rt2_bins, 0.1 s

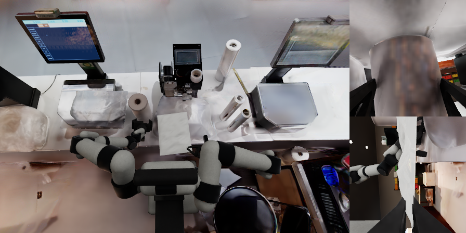R 183 -108 117, 30 95 0, -1 0 -100, 5. L 388 189 69, 78 9 -62, 2 98 17, 83. Camera -15 -30 1208, 35 0 -94, -2 -100 -1

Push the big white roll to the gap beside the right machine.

0 128 128 128 128 128 128 255 134 127 128 126 127 129 24
